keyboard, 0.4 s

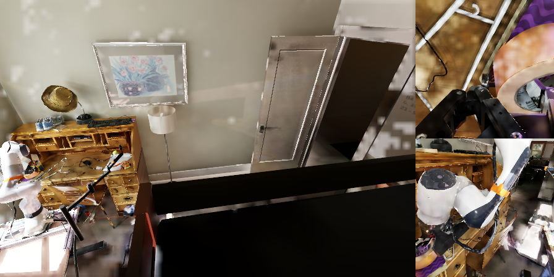R -1833 1392 1544, 1 89 45, -98 9 -16, 46. Camera 1466, 0 53 85, 100 0 0

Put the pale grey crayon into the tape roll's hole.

> r1 w1
